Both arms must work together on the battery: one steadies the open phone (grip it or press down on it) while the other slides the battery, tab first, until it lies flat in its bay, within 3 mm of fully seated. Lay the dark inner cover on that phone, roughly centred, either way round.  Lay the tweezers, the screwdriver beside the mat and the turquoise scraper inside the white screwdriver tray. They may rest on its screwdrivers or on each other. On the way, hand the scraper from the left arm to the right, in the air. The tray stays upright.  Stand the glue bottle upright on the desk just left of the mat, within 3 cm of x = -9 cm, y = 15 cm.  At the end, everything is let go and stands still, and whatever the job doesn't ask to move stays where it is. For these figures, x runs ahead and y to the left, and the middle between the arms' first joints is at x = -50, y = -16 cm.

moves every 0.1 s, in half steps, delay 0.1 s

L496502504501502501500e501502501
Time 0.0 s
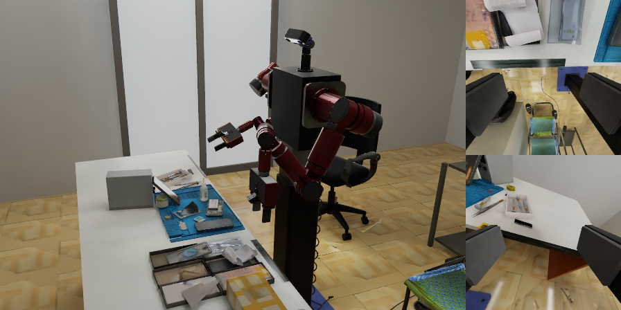C520 R475689803414539467455473585078e599654851 L529685594497600499467500595078e574664608

L483510514503510503500e501504507
L468520528504518507500e503508514
L455530546508526511500e505512520
L445536561511532514500e507516527
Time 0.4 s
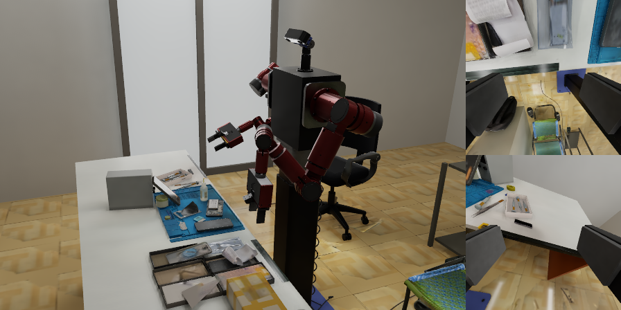C520 R475689803414539467455473585078e599654851 L522689600491600504480495598078e574666611

L436540575512538519500e508518531
L431544592514542523500e511520537
L429544605514544526500e512520541
L430540618516544529500e512520544
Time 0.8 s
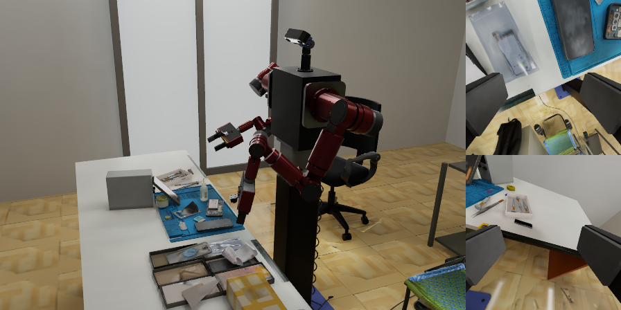C520 R475689803414539467455473585078e599654851 L507697619477596518513485598078e576669618

L433534626516544531500e513518545
L437526630516542534500e515516547
L443518633516538534500e515514547
L447512632515534536500e515512547
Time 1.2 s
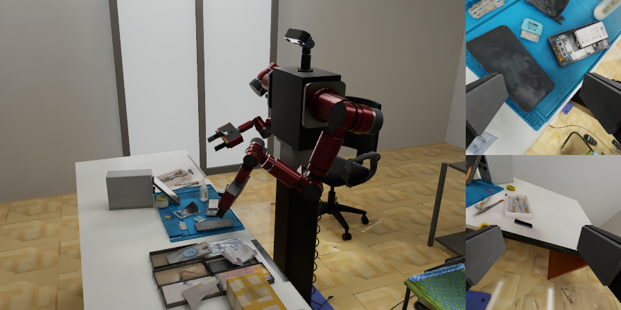C520 R475689803414539467455473585078e599654851 L492702646462584539548482586078e579673627

L453504626514530537500e516512546
L461496618514526534500e513508543
L467490607512522533500e513506540
L473486593511516531500e512506536
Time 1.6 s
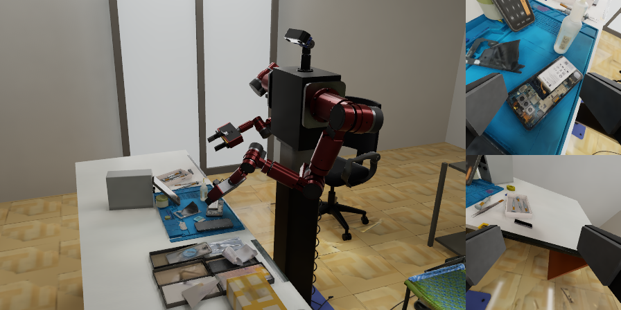C520 R475689803414539467455473585078e599654851 L482701671450567555568491573078e582675636

L479486579508512526500e511504531
L483486561505510520500e507502524
L489488544505506514500e505500517
L494494525503502509500e504502510
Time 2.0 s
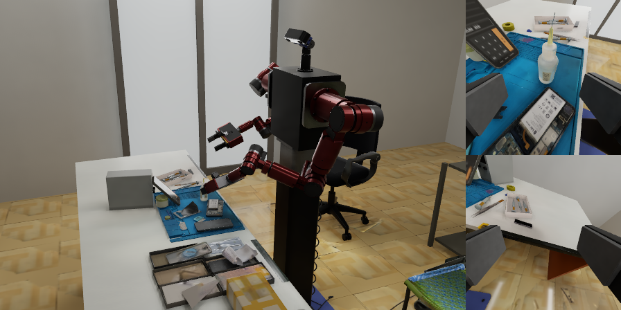C520 R475689803414539467455473585078e599654851 L478698685444556561574499568078e584676641

L498498510e501500504
hold
hold
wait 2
L494506506500500500476
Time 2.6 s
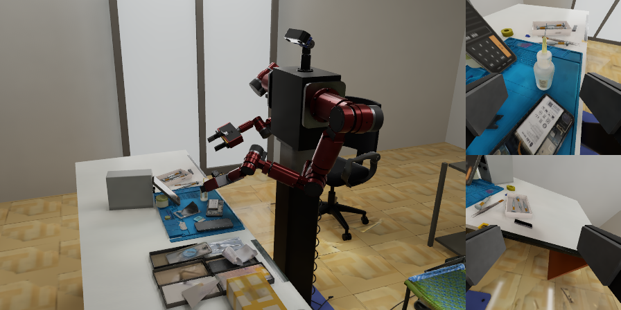C520 R475689803414539467455473585078e599654851 L478698686443555562574500568078e584676642

L491512511500500500476
L490514513500500500491
L488514514
L487514515
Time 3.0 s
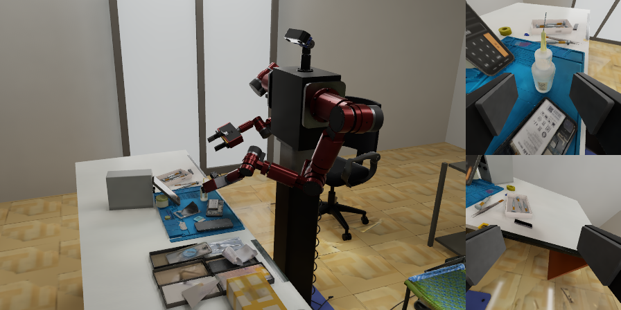C520 R475689803414539467455473585078e599654851 L476701689443555562574500568056e583675643

L487514515
L487514515
L486512514
L486510514e486494491
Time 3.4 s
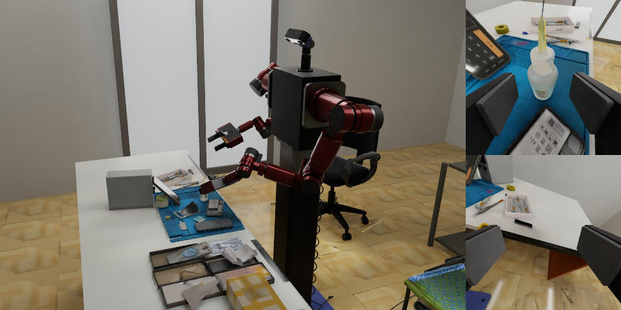C520 R475689803414539467455473585078e599654851 L473704692444555562574500568055e581674644

L487510513e487494490
L493510507
L493506507
L491508508
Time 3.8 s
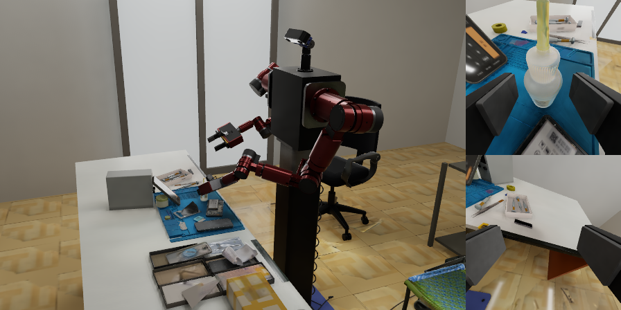C520 R475689803414539467455473585078e599654851 L471706694444555562574500568055e579673644

L491506508
L496502504500500500460
L499500501501500501460e497500491
L500500500501500501461
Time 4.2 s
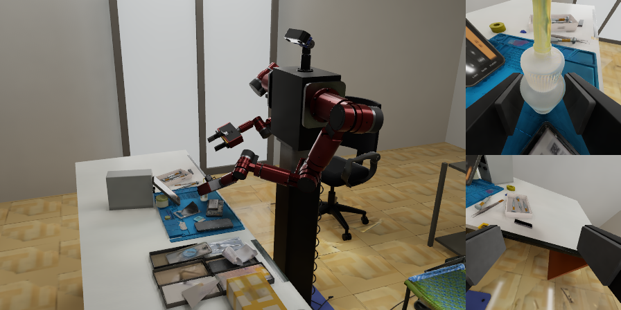C520 R475689803414539467455473585078e599654851 L470707695443554562574500568034e578672644

L500502497499500499467
L499500499499500499467
L500498500500500500467
L500490500
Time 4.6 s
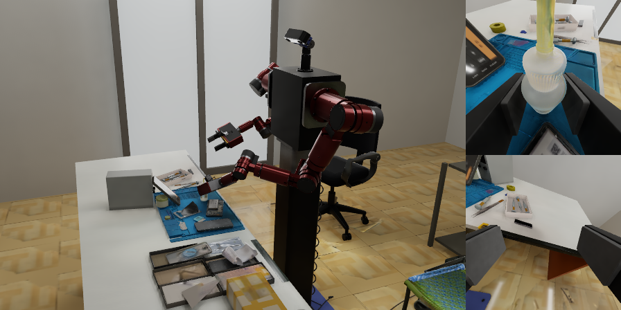C520 R475689803414539467455473585078e599654851 L470707695443554562574500567034e578672643

L500484500
L500478500
L500476500
L499476501
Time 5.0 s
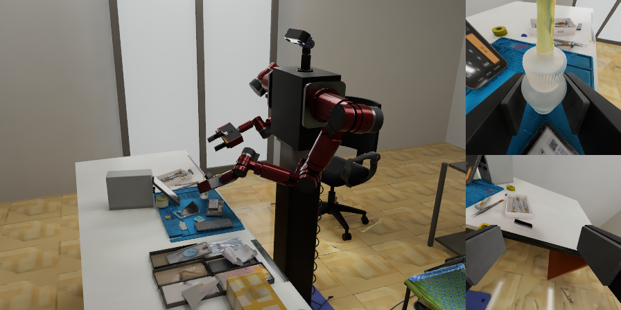C520 R475689803414539467455473585078e599654851 L470703695444555562574500567034e577672643

L497476500
L499486499e495498489
L500496500e496500487
hold
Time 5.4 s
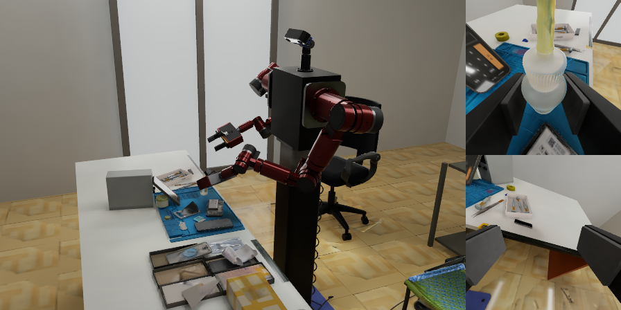C520 R475689803414539467455473585078e599654851 L470700695443555562574500567034e577672643

hold
hold
L499498493e499500499
L500496472501498499490e504502499
L502496445506494497490e513506499
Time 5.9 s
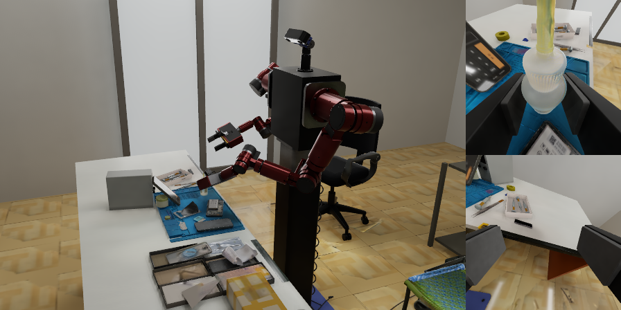C520 R475689803414539467455473585078e599654851 L470700693443555562574500568034e578672642

L506498419507488496490e520510500
L515498397506486497490e527512502
L528500379507486499490e530512505
L539504365507484499490e534512506
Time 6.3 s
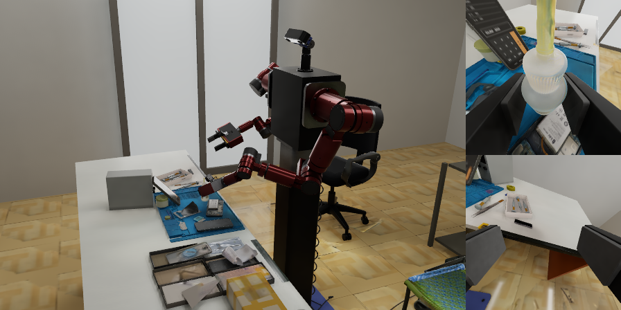C520 R475689803414539467455473585078e599654851 L474699671439553559567495574034e582674642

L553506359504482499490e534512506
L569508361503482500490e537510509
L580510367499484501490e535510511
L588510378496484501490e532508510
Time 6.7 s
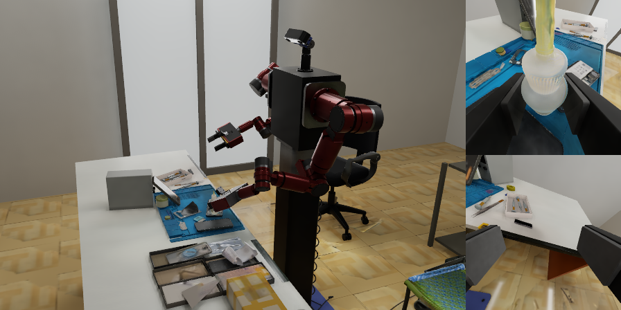C520 R475689803414539467455473585078e599654851 L488701642432552553558494581034e589676644

L592508394494486500490e531506512
L588508412493488501490e527504510
L576504432493490501490e524504510
L559504454494492500490e515502507
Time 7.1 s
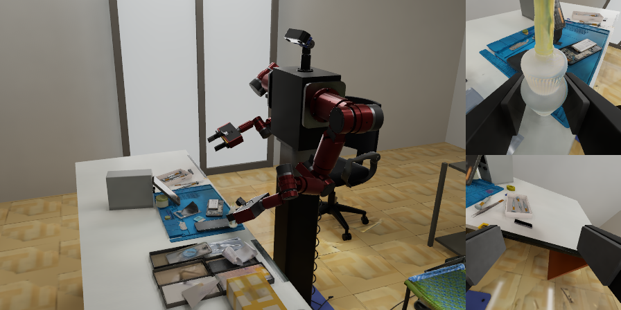C520 R475689803414539467455473585078e599654851 L506702623428553544551499586034e595677646

L534502472496496499490e510500504
L513502490e503500500
hold
hold
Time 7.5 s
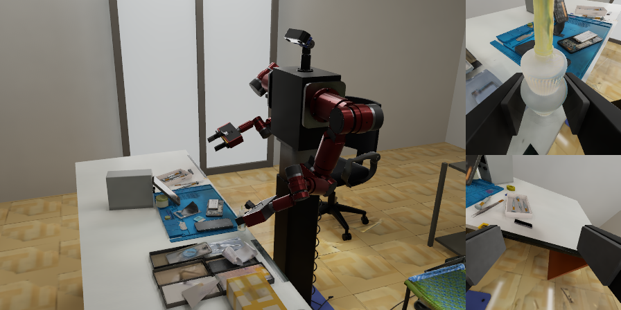C520 R475689803414539467455473585078e599654851 L511702620427555542550500587034e597678647

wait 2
L500508500
L500516500
L501520501
L501520501
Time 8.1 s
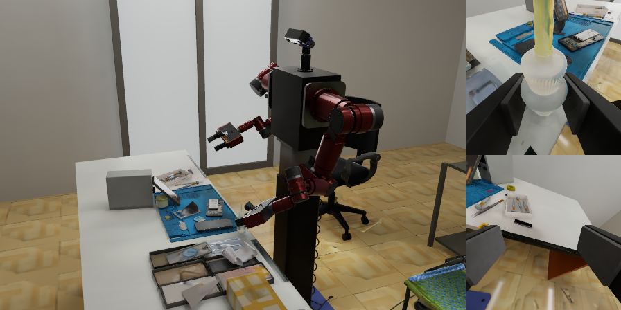C520 R475689803414539467455473585078e599654851 L510705620427554542550500587034e597678647

L501518501e494496511
L501516501e491494511
L499506501501498501517
L500502500500500500517
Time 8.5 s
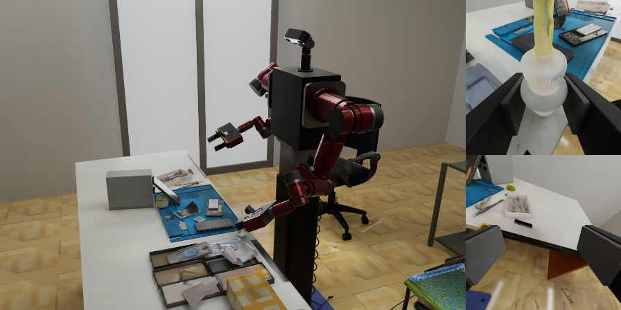C520 R475689803414539467455473585078e599654851 L511708620427554542550500587037e596677648

L500502500500500500512
hold
hold
hold
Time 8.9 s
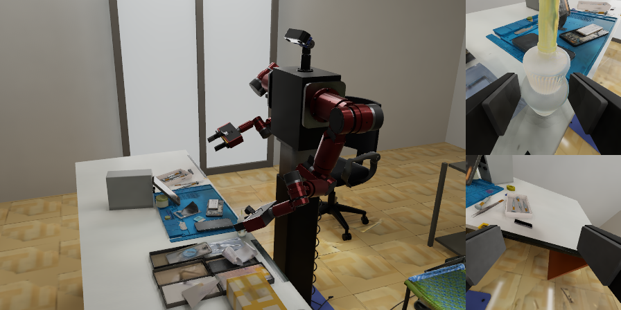C520 R475689803414539467455473585078e599654851 L511708620427554542550500587050e597677648

L509494497500500500512
L516488493500500500512
L519486488
L519486488
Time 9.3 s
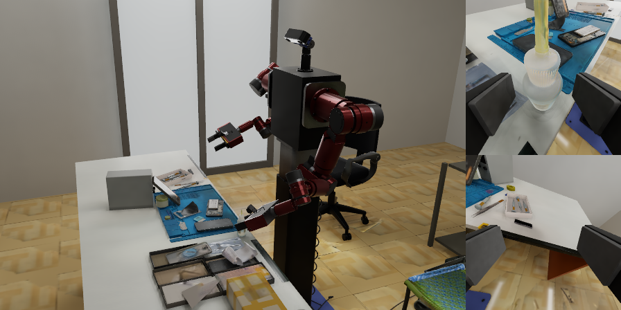C520 R475689803414539467455473585078e599654851 L513706619427554542550500587062e597677648

L519486488e489496500
L517486489e484494501
L510478490
L511478492
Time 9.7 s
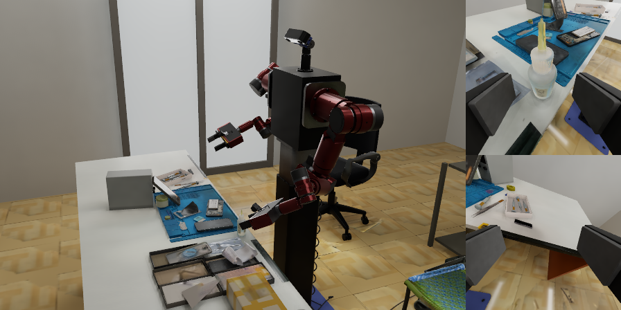C520 R475689803414539467455473585078e599654851 L517703617427554542550500587062e595677648

L507476493
L503474494e457482511
L500472497e427466523
L493466501
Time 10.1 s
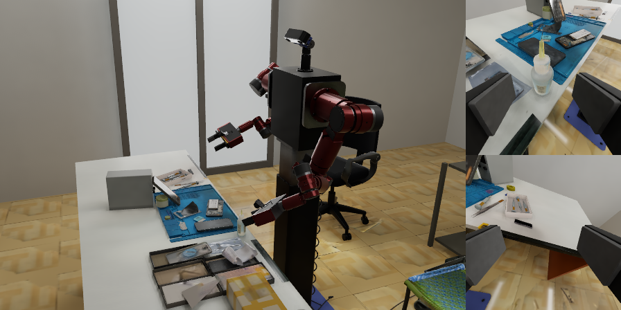C520 R475689803414539467455473585078e599654851 L519699616428555542550500587062e591675648

L493468501
L492468500
L494470500
L496470499
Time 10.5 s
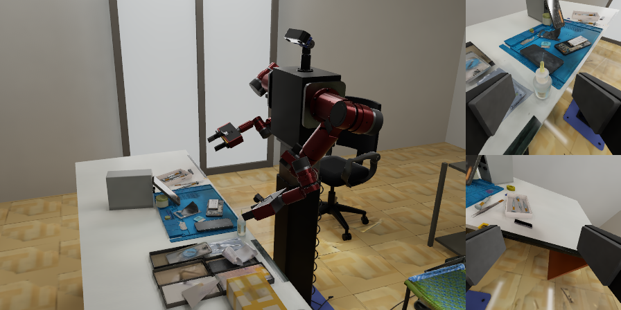C520 R475689803414539467455473585078e599654851 L519692616428555542550500587062e576665652

L496468499
L494468500
L494470500
L496472499
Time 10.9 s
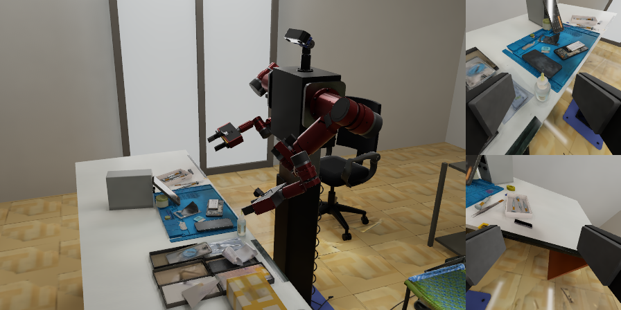C520 R475689803414539467455473585078e599654851 L518687616427555542550500587062e567658653

L496484499
L497494500
hold
hold
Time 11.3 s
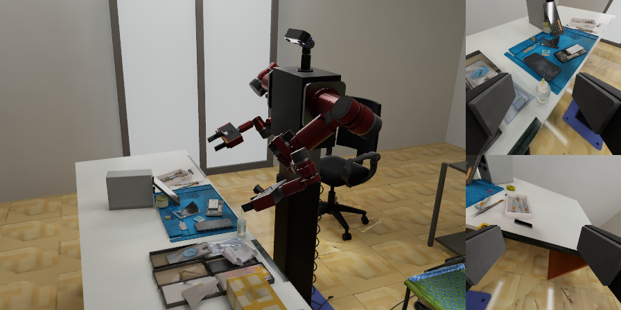C520 R475689803414539467455473585078e599654851 L518685616427554542550500587062e564655653

hold
L496498499e500500497
L485496493497502500500e500504492
L469494488494506503500e503510486
L458492485491508506500e505514479
